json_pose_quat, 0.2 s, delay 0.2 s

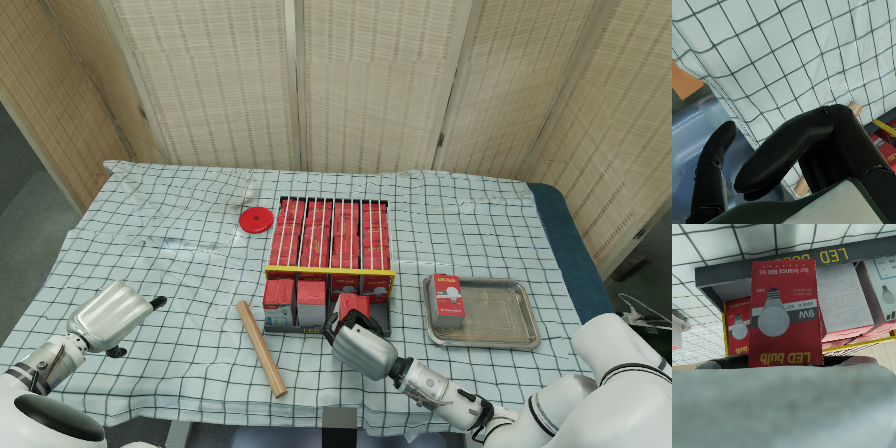R 318 -30 144, 82 7 -57, 4 98 18, 56, tips -13 88 127, -26 137 140, -30 84 91, -39 83 66, -55 82 58. L 281 357 168, 21 -7 -98, 84 -49 22, 88, tips 2 72 139, 14 150 148, 20 81 84, 34 84 73, 49 86 63. Camera -44 12 827, 66 -1 -75, 1 -100 2
{"right": {"position": [0.318, -0.030, 0.144], "rotation": [0.458, 0.058, 0.884, 0.072], "gripper": 0.056, "thumb": [-0.013, 0.088, 0.127], "index": [-0.026, 0.137, 0.140], "middle": [-0.030, 0.084, 0.091], "ring": [-0.039, 0.083, 0.066], "little": [-0.055, 0.082, 0.058]}, "left": {"position": [0.281, 0.357, 0.168], "rotation": [0.084, 0.861, 0.496, 0.073], "gripper": 0.088, "thumb": [0.002, 0.072, 0.139], "index": [0.014, 0.150, 0.148], "middle": [0.020, 0.081, 0.084], "ring": [0.034, 0.084, 0.073], "little": [0.049, 0.086, 0.063]}}

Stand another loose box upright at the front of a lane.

{"right": {"position": [0.370, -0.029, 0.140], "rotation": [0.461, 0.054, 0.883, 0.072], "gripper": 0.046}, "left": {"gripper": 0.089}}
